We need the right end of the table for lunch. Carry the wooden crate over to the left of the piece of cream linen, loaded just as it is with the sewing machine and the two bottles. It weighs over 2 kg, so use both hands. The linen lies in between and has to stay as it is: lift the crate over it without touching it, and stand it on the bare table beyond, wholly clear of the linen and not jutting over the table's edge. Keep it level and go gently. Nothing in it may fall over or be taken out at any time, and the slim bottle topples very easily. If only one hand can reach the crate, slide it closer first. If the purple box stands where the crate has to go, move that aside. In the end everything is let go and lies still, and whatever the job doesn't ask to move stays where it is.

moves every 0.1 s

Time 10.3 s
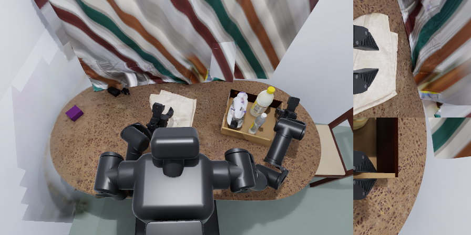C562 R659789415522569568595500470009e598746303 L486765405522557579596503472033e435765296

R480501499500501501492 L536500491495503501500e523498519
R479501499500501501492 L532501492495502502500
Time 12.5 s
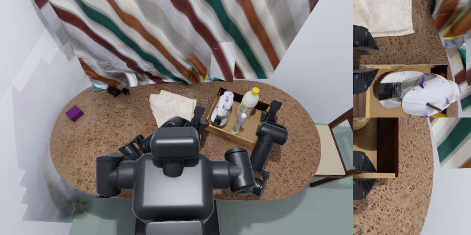C562 R638789409530569566591499458009e580757299 L534771389526576560591500459033e442754330

R489502502 L505501498499500501500e489486522
R489502502 L506500497e486481530
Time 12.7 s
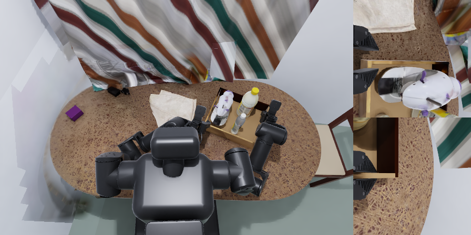C562 R637789409531569566591499458009e580757299 L536771387527577558591498460033e440752334

R490502502e503499496 L500501502
R491502503e504499496
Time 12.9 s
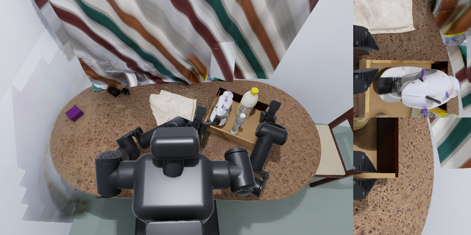C562 R637789409531569565591499458009e580757298 L537771388527576559591500459033e438749337

R492502503 L499501501e501502497
R493502503 L499501501e502503496
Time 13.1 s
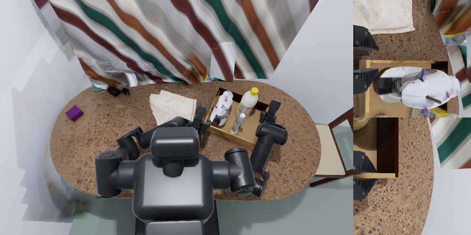C562 R636789409531569565591499458009e581757298 L536771388526576559591500459033e438749338

R493502502
R493502502
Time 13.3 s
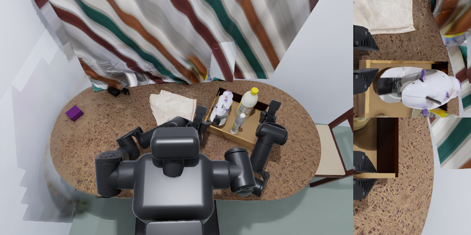C562 R636789409531569566591499458009e581757298 L536771388526576559591500459033e438749338

R493502502 Le502502497
R493502502 Le502503496
